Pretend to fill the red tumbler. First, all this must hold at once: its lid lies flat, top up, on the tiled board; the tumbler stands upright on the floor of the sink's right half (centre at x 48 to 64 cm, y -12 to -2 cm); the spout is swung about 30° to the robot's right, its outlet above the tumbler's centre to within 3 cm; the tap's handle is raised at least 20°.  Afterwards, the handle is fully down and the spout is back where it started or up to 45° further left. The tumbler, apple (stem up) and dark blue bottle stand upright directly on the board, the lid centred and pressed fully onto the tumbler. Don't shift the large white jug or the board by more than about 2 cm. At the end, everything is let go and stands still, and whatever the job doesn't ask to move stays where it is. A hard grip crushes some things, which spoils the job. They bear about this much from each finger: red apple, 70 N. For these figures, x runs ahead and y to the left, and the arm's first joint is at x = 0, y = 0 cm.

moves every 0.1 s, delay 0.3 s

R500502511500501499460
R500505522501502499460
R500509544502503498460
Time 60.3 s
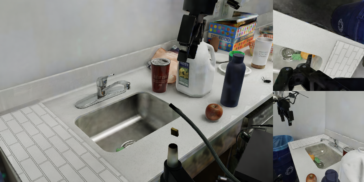C529 R532560395483597481457476413088e656489366

R500513563503504497460
R499516578503505497461
R497517586503505496470
R495517590503505495480
R493516591504504495489
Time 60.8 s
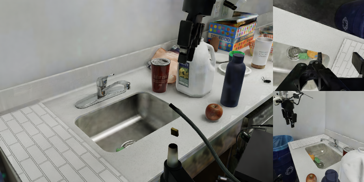C529 R534563406484597483453478414052e653487367

R492516592504504495500
R491516592504504495500
R492517593504505494500
R492517593504505494500
R493517594504504494500
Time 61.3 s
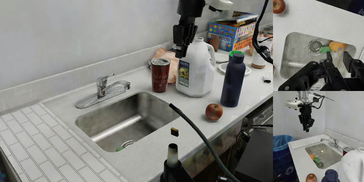C529 R536570436487598488446483418027e640483374

R493517595504504495500
R493517596504504495500
R493517596504505495500
R493517597504505494500
R493517597504504494500
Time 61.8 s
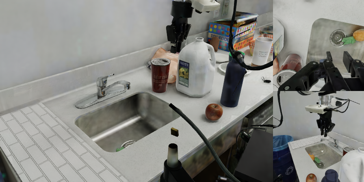C529 R537577467491599493438489422027e623483388

R493517594504504494500
R494516590503504494500
R494519575502503495500
R495522561501502496500
R494522541500500497500
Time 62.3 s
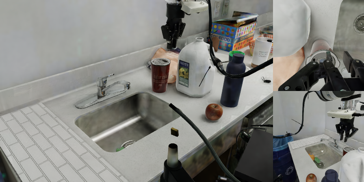C529 R537583496495600497432495427027e608487403

R494521525
R494512515
R495503510
R495497508
R496495508
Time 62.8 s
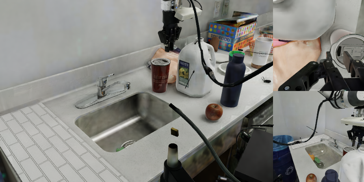C529 R538593515501600500429500429027e598496416

R496495507
R497496506
R498498505
R499499503
hold
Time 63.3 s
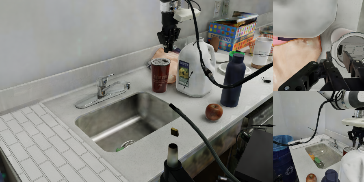C529 R537593517501600500430500429027e597498417

hold
hold
hold
hold
hold
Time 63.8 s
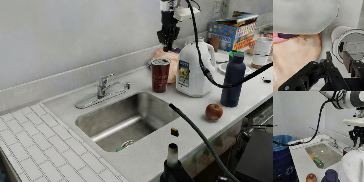C529 R536593518500600500430500428027e596498418

R500507499500502500500
R500514499500503500500
R500520499501504500500
R500522499501505500500
R499519500502505500500
R500516500502505501500
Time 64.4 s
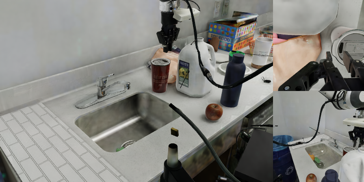C529 R536594518500600499430499429027e596499418

R499514499502504501500
R500512499502504501500
R500512499502504501500
R500512499502503501500
R500512499502503501500
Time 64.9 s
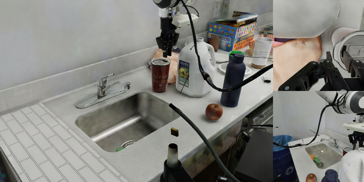C529 R536600518501600498429499430027e594500420

R500510499502503501500
R500507498502503501500
R500505498503503501500
R500503498503503501500
R500503498502503501500
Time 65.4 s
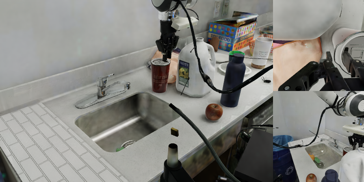C529 R536603518501600498428499430027e593501420

R501503497502503501500
R501502497502502501500
R501501496
R501501495
R501501495
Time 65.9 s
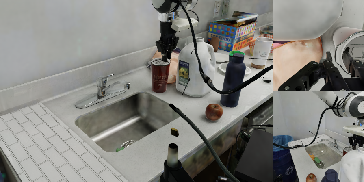C529 R536604519500600499427500431027e593501420

R501501497
R501501497
R501501498
hold
hold
